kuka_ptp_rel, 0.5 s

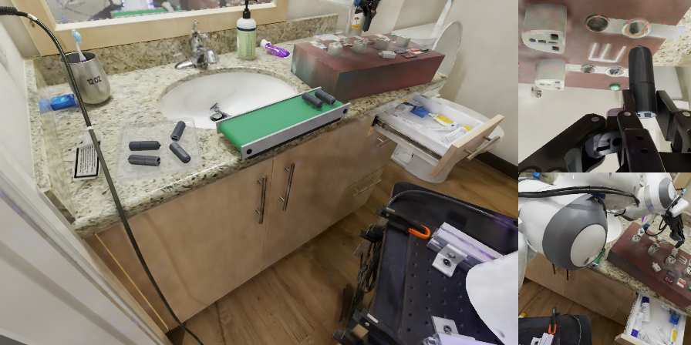R joints -30 40 -25 -81 -37 129 92, 673 416 173, 62 -35 -70, 49 87 0, 21. Camera -309 314 354, 65 30 -70, 45 -89 4

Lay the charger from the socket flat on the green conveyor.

PTP_REL {A1 -0.88, A2 -14.78, A3 3.65, A4 -17.58, A5 1.20, A6 11.60, A7 -15.47}
GRIP(0.1)
